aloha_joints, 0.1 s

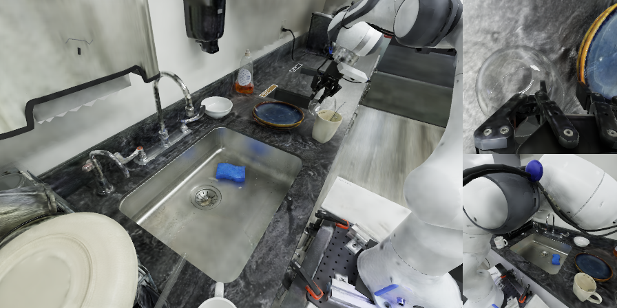R joints -49 35 -10 -87 28 113 -26, 439 -527 88, 24 25 -94, 66 66 35, 45. Camera 206 450 533, 43 -63 -65, -80 -60 5
[-0.856, 0.604, -0.170, -1.515, 0.483, 1.979, -0.459, 0.51]

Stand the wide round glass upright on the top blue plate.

[-0.859, 0.631, -0.167, -1.489, 0.488, 1.986, -0.462, 0.06]
